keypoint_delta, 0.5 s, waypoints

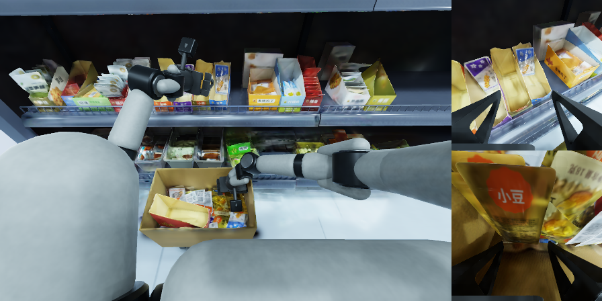R 13 670 398, -9 98 18, -99 -7 -12, 75. L -90 257 586, 38 36 85, 90 6 -43, 87. Base. Camera 391, -1 72 70, 100 1 0

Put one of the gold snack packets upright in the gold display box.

R501512500506500500497500500 L500500500504500498496499502 B500500500
